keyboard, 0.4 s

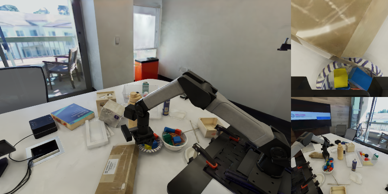R 37 561 567, -1 100 2, -43 -2 90, 38. Camera 621, 1 46 89, 100 -3 0

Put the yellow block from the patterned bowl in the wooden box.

> a1 f5
